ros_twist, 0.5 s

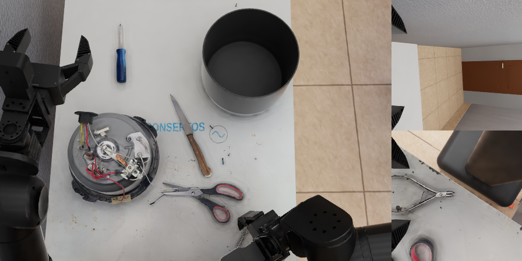R 212 -138 18, -9 15 -99, 85 53 0, 69. L 584 233 282, 95 -12 -28, -13 -99 -3, 94. Camera 211 -11 1018, 24 0 -97, -1 -100 0

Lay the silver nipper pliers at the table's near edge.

right_twist: {linear: {x: -0.001, y: -0.001, z: -0.009}, angular: {x: 0.00, y: 0.00, z: 0.00}}
right_gripper: {position: 0.018}
left_twist: {linear: {x: 0.000, y: 0.000, z: 0.000}, angular: {x: 0.00, y: 0.00, z: 0.00}}
left_gripper: {position: 0.094}
